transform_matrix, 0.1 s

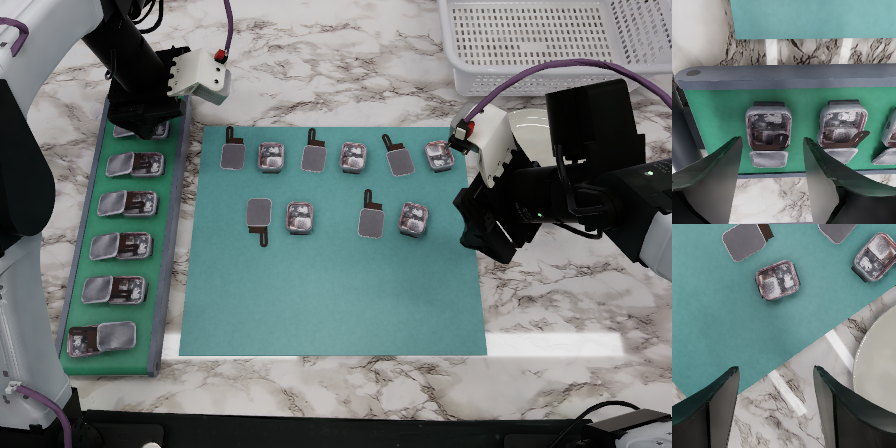R 277 -170 110, 34 53 -78, 83 -55 -1, 59. L 441 266 64, -2 -22 -98, -100 -2 2, 49. Camera 7 3 704, 40 0 -92, 2 -100 1
right matrix: 0.437 0.834 0.336 0.277 0.648 -0.551 0.525 -0.170 0.624 -0.012 -0.782 0.110; gripper: 0.059
left matrix: 0.025 -1.000 -0.018 0.441 -0.975 -0.020 -0.220 0.266 0.220 0.023 -0.975 0.064; gripper: 0.049

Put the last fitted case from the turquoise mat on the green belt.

right matrix: 0.436 0.834 0.337 0.277 0.648 -0.551 0.526 -0.170 0.624 -0.011 -0.781 0.110; gripper: 0.060
left matrix: 0.003 -0.997 0.077 0.444 -0.975 -0.020 -0.222 0.267 0.222 -0.075 -0.972 0.131; gripper: 0.048
